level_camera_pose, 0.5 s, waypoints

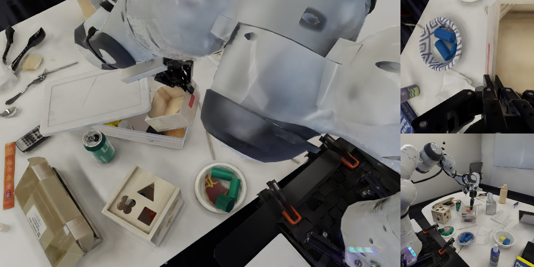R -32 656 475, 53 82 -22, -81 57 14, 5. Camera 830, 0 89 46, 100 0 0
R492664369553582478419557514005

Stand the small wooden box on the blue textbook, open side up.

R516647377524596486406526522000
